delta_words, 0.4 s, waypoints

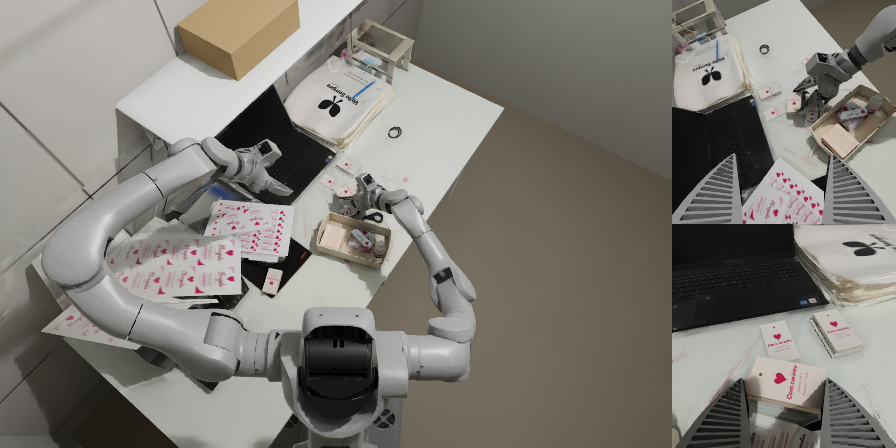R 57 1329 827, -44 71 56, 78 0 62, 85. L -163 992 670, 34 84 42, 54 20 -82, 97. Camera 1374, 0 89 46, 100 0 0

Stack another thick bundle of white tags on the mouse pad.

R up 44 away 3 tipaway 1 close 21 L right 0 open 2
